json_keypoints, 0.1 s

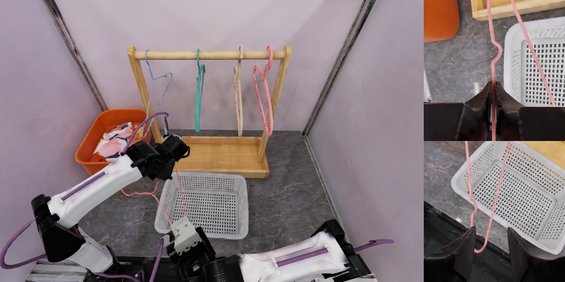R 55 12 255, 81 42 -41, 51 -85 15, 41. L 293 147 236, 62 21 -76, -7 -95 -32, 5. Camera -116 -66 849, 68 4 -73, 4 -100 -2
{"right": {"points": [-42.5, -37.8, 304.6, 39.1, 37.9, 250.5, 70.2, -13.7, 259.5]}, "left": {"points": [218.1, 121.9, 327.1, 291.7, 135.2, 232.4, 293.4, 158.5, 240.2]}}

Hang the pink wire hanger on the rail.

{"right": {"points": [-52.7, -33.1, 305.1, 33.4, 40.5, 255.2, 63.2, -11.3, 267.3]}, "left": {"points": [219.8, 119.5, 323.7, 293.7, 135.4, 230.0, 295.1, 154.3, 236.5]}}
